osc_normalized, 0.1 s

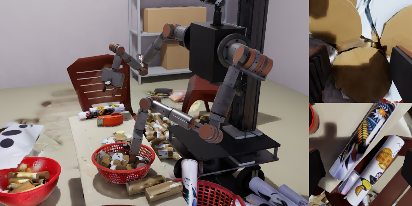R 463 -453 162, 30 -1 -95, 63 -75 20, 72. L 525 269 63, 22 -7 -97, -34 -94 -1, 54. Camera 944 1739 902, -32 -88 -34, -94 34 0

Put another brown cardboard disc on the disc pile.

[0.000, 0.000, 0.000, 0.000, 0.000, 0.000, -1.00, -0.004, 0.003, 0.027, 0.000, 0.000, 0.000, -0.42]
